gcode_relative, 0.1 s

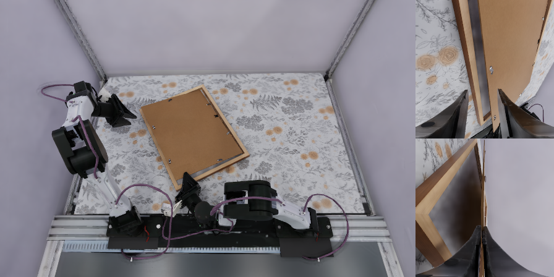R 176 127 66, 78 63 -3, 11 -10 99, 3. L 408 358 117, 43 -51 -74, 31 -69 65, 35. Camera -158 19 959, 49 2 -87, 1 -100 -2

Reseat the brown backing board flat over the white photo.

T1 G91 G1 X0.4 Y-0.4 Z0.7 A0.5 B0.2 C-0.3 S0.0
T2 G91 G1 X-6.5 Y-4.0 Z-1.9 A-2.5 B-0.7 C-0.4 S41.7
